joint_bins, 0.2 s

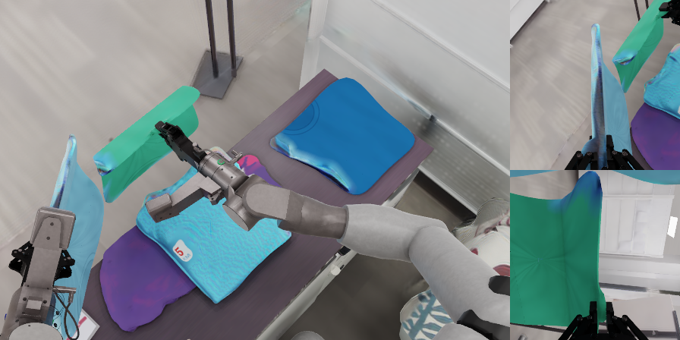R joints 29 29 -39 -93 -61 33 23, 646 -179 337, 98 0 -17, 17 0 98, 10. L joints -52 40 39 -110 -19 68 -27, 561 114 424, 71 -38 -58, -67 -61 -42, 10. Camera 142 58 1195, 32 -32 -89, -71 -71 0

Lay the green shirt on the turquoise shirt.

112 136 130 109 124 133 134 0 128 128 128 128 128 128 128 0
